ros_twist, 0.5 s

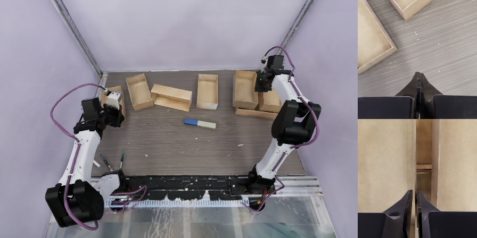R 477 -394 126, 58 -12 -81, -18 -98 1, 9. L 298 305 154, 72 -26 -65, -33 -94 1, 0. Camera -113 16 856, 49 2 -87, 0 -100 -3

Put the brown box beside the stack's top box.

right_twist: {linear: {x: 0.052, y: 0.220, z: 0.020}, angular: {x: 0.04, y: 0.10, z: 0.01}}
right_gripper: {position: 0.015}
left_twist: {linear: {x: 0.000, y: 0.000, z: 0.000}, angular: {x: 0.00, y: 0.00, z: 0.00}}
left_gripper: {position: 0.000}
